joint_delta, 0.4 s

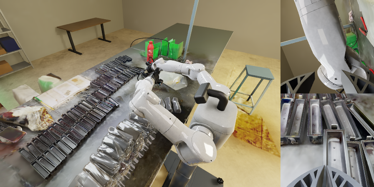R joints -2 -36 -5 -56 98 33 -9, 687 -448 74, 77 -8 -63, -10 -99 0, 3. L joints 153 89 -141 -80 -11 -15 34, 439 -295 257, 7 -100 -2, 26 3 -97, 44. Camera 30 562 819, 44 -62 -65, -82 -57 0

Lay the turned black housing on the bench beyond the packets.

R500500500500500500500497 L564488513556351597693501
